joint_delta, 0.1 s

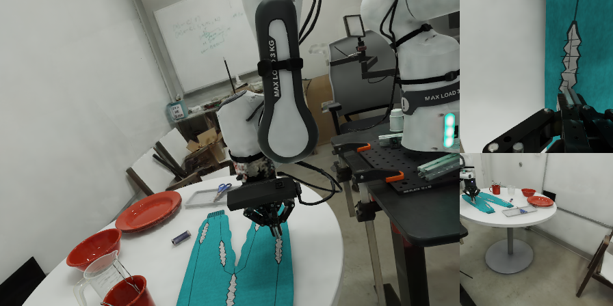R joints 34 32 -11 -141 27 170 91, 420 129 36, -2 -2 -100, 100 -6 -2, 1. Camera 346 679 439, 21 -93 -30, -95 -11 -30

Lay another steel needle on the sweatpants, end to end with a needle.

R471507527500517522487499
